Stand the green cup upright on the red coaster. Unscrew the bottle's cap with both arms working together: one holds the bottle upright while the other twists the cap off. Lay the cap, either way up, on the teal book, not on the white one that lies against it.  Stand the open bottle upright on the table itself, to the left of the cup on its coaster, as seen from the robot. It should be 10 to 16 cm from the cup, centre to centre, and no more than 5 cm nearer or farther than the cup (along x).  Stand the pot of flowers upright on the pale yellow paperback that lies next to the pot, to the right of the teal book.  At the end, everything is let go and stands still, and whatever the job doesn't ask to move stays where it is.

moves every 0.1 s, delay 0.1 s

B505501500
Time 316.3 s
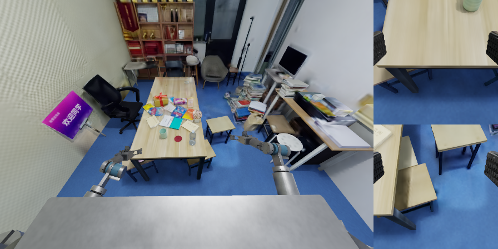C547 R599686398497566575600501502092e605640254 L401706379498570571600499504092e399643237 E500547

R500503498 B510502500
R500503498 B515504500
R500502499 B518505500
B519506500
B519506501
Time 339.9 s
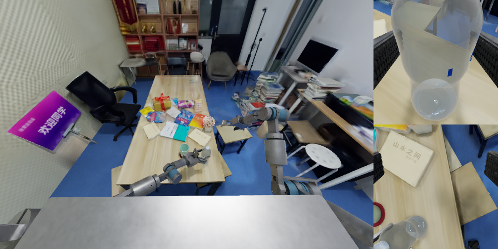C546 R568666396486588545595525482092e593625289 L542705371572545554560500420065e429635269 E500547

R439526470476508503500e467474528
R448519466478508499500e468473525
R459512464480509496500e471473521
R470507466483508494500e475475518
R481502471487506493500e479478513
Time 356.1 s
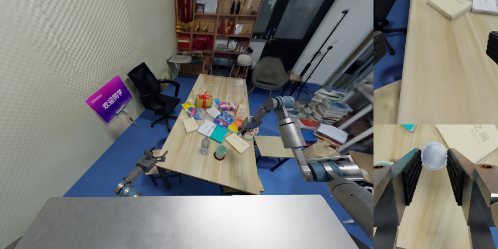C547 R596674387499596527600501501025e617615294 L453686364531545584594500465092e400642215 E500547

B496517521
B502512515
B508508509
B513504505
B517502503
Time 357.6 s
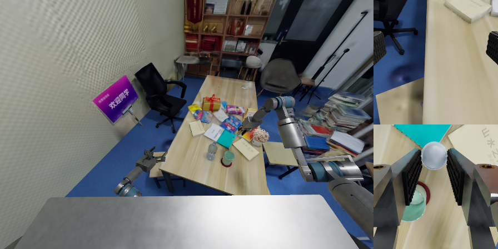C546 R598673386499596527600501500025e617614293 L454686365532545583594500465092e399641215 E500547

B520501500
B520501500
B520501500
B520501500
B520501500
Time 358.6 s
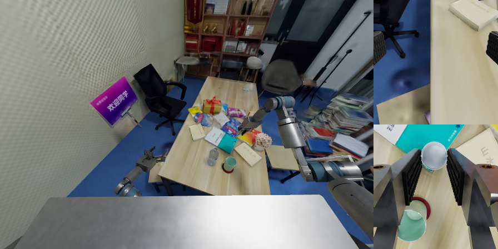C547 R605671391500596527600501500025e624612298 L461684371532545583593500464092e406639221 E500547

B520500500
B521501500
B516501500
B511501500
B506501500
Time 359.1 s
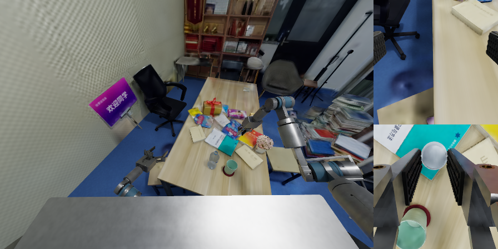C547 R598677386500596527600501500025e618618292 L454690365532545583594500465092e399646215 E500547

hold
hold
hold
R498507501e499502499
R491525505500499501490e496504499
R485548508499498501490e493505499
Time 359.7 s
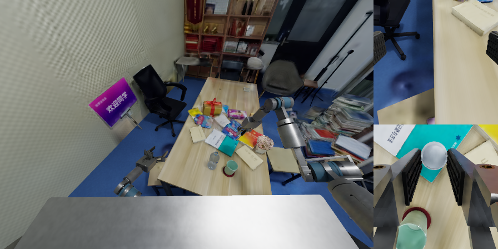C547 R596682387499596528600501500025e616619292 L454690364532545583593500465092e399646215 E500547

R484565509499499501490e490507499
R487574507e488508498
R493574503e488508498
R501566499500501499490e489507498
R506552498501502499490e491506498
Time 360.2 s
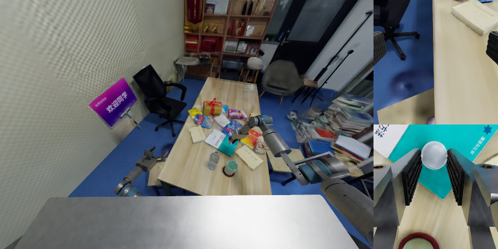C547 R592718390499596527600501500025e612622291 L454690364532545583594500465092e399646215 E500547

R505531498e495504498
R502512499e498501500
R500503499
hold
hold
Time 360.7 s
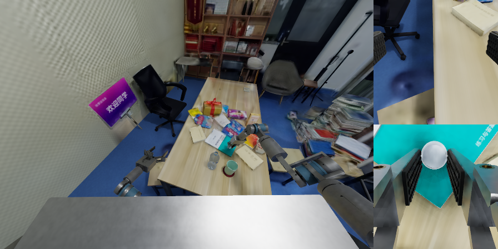C547 R593726389499596527600501499025e610623290 L454690364532545583594500465092e400646215 E500547

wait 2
R500506503
R501511506
R499508504
R498508502
R499512501
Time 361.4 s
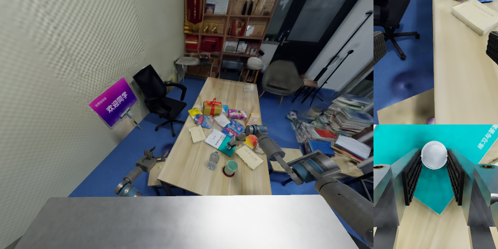C547 R593730390499596528600501499025e607623292 L454690364532545583593500465092e400646215 E500547

R499509501
R499503501500500499520
R500500501500500499520
R500500500500500500518
R500500500500500500505
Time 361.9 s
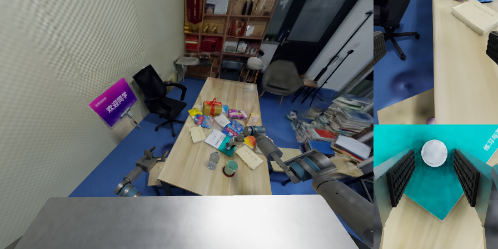C547 R593732391500596528600501500042e605622293 L454690364532545583593500465092e400646215 E500547

hold
hold
hold
R500478500500500500540
R500456500500500500540
R505452486508500500539
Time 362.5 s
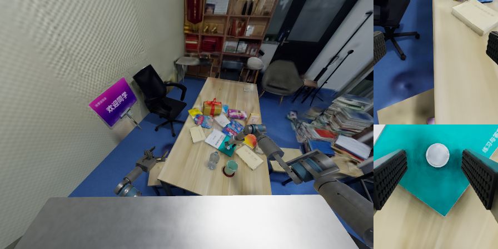C547 R592722391499596528600501500073e612624287 L454690364532545583594500465092e400646215 E500547

R507456472516500500520
R512463460518500499509
R511461462518500499500e543515429
R508479477509500499500e521507459
R505497492
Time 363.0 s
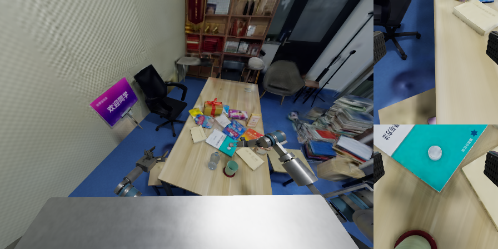C547 R597703376500585552600501499092e632632263 L455690364532545583593500464092e399646215 E500547

hold
hold
hold
R502502501501501499500e500501499
R509505502501504499500e500501498
R519510503502507498500e499502497
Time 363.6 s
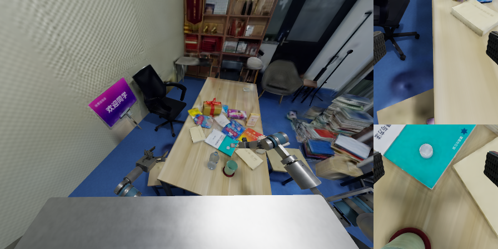C547 R598703377502584553600500496092e632632261 L454690364532545583593500465092e399646215 E500547

R529514504503510497500e498503495
R537517503504513496500e497504494
R543519503505515495500e496505494
R547519502506516494500e496505493
R549517500508516494500e496505492
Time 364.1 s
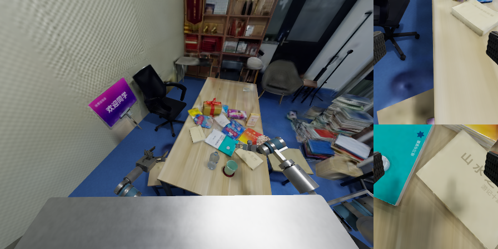C547 R616711379520580557596495473092e631634258 L454690364532545583593500464092e399646215 E500547

R550516499509514493500e496506490
R548514497510513493500e495506489
R544511496511511493500e496506489
R539510495511508493500e496505489
R533508495511506494500e496505489
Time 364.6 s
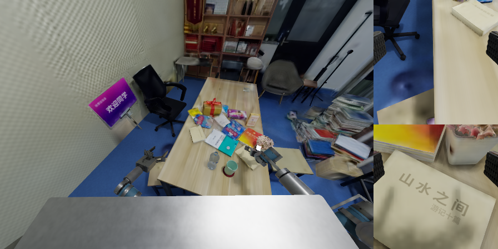C547 R643718378546562564584493446092e629637252 L454690364532545583593500465092e399646215 E500547

R527507495511504495500e495505489
R520507494510501495500e495505489
R514508494508499496500e496504489
R509508494507498497500e496504490
R505508494506497498500e497503491
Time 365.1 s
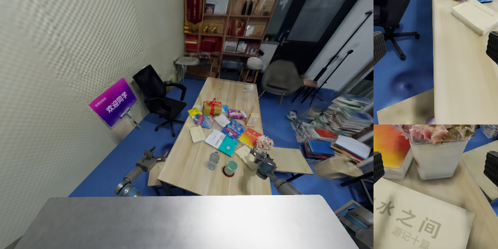C547 R654722375551546572582498443092e627639247 L454690364532545583593500465092e399646215 E500547

R501509495504497499500e498503493
R500508496503497499500e498502494
R499506497502497500500e498502495
R499504497e499501497
Re500501500
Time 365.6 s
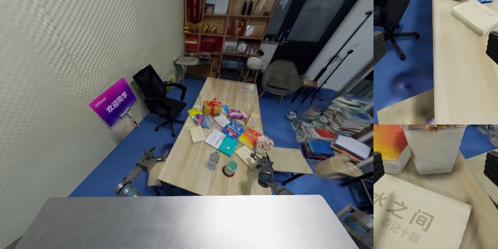C547 R654725373548542577585501447092e626640244 L454690364532545583593500465092e399646215 E500547

hold
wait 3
R504502504500499500500
R508504508500498500500
R507503508500498499500
R506503509500497499500
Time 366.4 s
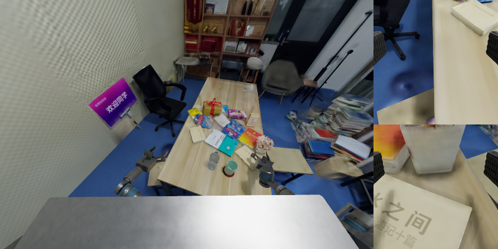C547 R656726375547542578585501448092e626640245 L454690364532545583593500465092e399646215 E500547

R506503511500497500500
R505502510500497500500
R505502510
R506503512500497500500
R505502511
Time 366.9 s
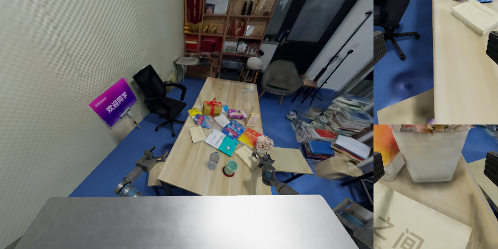C547 R659728380543542580588501453092e627639249 L454690364532545583593500464092e400646215 E500547

R505502510500497500500
R506502512500497500500
R505502511
R504502511500498499500
R504502512
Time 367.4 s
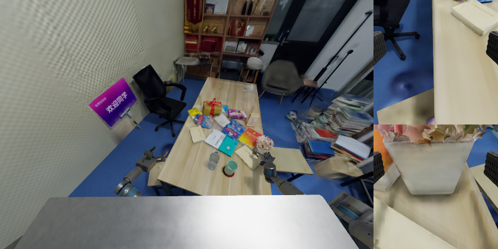C547 R662729385540542581590501456092e626638254 L454690364532545583593500464092e400646215 E500547

R504501510
R504502511
R505503512
R503501512
R501500506500499500494
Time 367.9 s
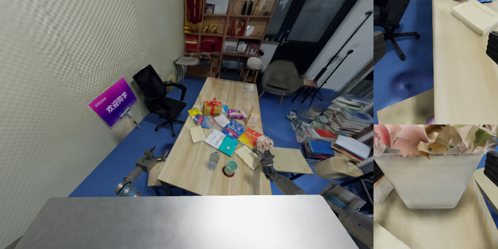C547 R665730391539542582590500457092e623637261 L454690364532545583593500465092e400646215 E500547

R500500502500500500494
R500500501500500500488
R500500500500500500488
R500500500500500500488
R500500500500500500488
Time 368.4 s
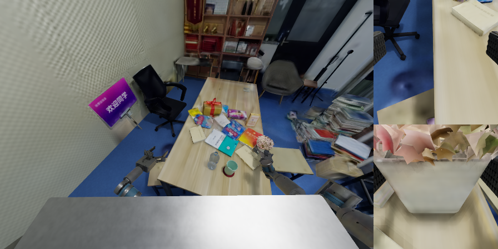C547 R665730392539542582590500457074e623637263 L454690364532545583593500464092e400646215 E500547

R500500500500500500488
R500500500500500500488
R500500500500500500494
R500500500500500500494
R499482500500500500494
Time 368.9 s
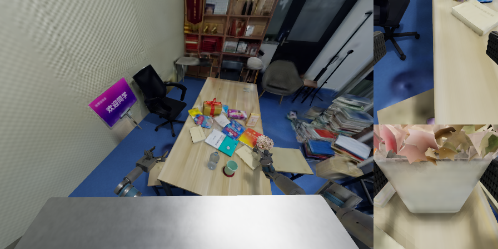C547 R664730392539542582590501457073e624636261 L454690364532545583593500464092e400646215 E500547

R500478500500500500504
R506465498502502502500
R502475499
R504492498
hold
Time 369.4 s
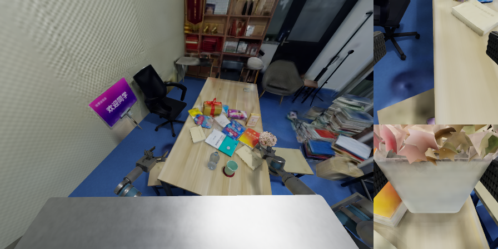C547 R665719391539542582590500457073e631636253 L454690364532545583593500464092e400646215 E500547

hold
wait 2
R490502497499498500500e500502495
R466506487499494500500e498505481
R443509474500492500500e496509467
R434506466500490500500e495509459
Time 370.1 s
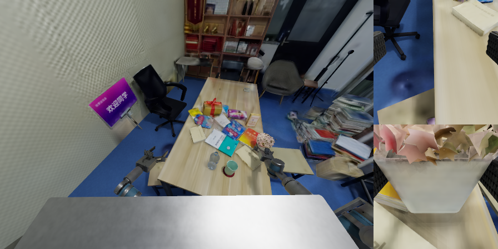C547 R651721386532542585593500464073e630637247 L454690364532545583593500464092e400646215 E500547

R441500467500491500500e496506460
R463498476500495500500e497503473
R486501488e499501488
R497501497
hold
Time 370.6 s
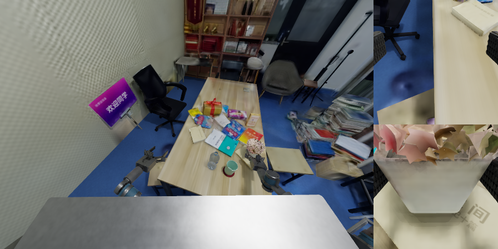C547 R634721376525542587596501472073e628640235 L454690364532545583593500464092e399646215 E500547

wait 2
R501506500
R500512500
R499514500
R499514500
R499508501500500500521
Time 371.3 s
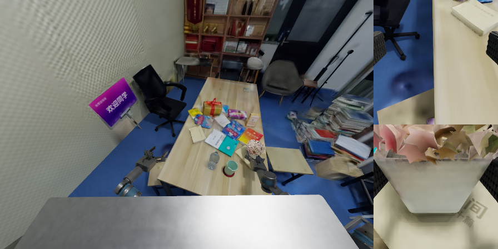C547 R635726376526542587596500471073e626640236 L454690364532545583593500464092e399646215 E500547

R499502501500500500521
R500500500500500500517
R500500500500500500505
hold
hold
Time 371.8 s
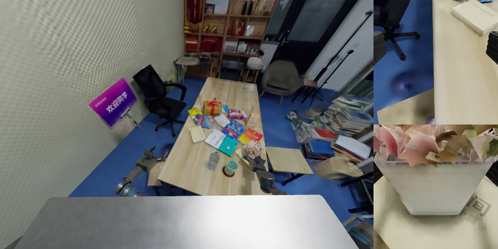C547 R635726377526542587596500471092e625641236 L454690364532545583593500464092e399646215 E500547

hold
R498499494
R496497489
R497497486
R497497486
R497497486
R498498490
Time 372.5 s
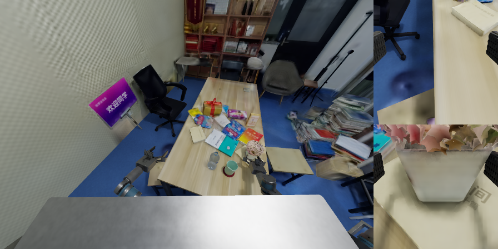C547 R631724371525542587596501472092e628639230 L454690364532545583593500464092e400646215 E500547

R495484482
R492468471
R493465465
R493465465
R496480480
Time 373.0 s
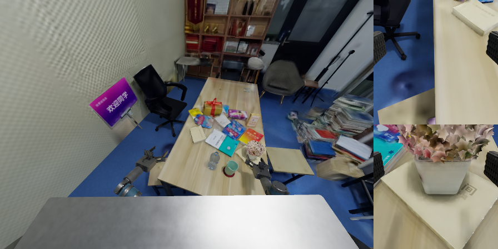C547 R627709357525542587596501472092e634635219 L454690364532545583593500464092e399646215 E500547

R500496494
hold
hold
hold
hold
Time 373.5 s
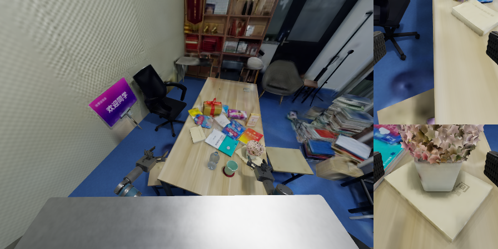C547 R628708355525542587596501472092e636633215 L454690364532545583593500464092e399646215 E500547

hold
hold
hold
hold
hold
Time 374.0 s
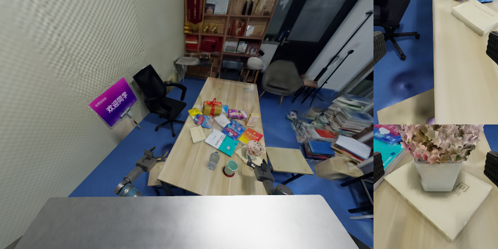C547 R628708355525542587596501472092e636633215 L454690364532545583593500464092e399646215 E500547

hold
hold
hold
hold
hold
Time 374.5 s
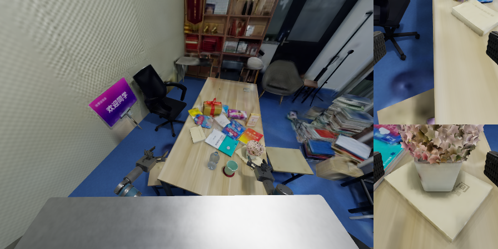C547 R628708355525542587596501472092e636633215 L454690364532545583593500464092e399646215 E500547

done
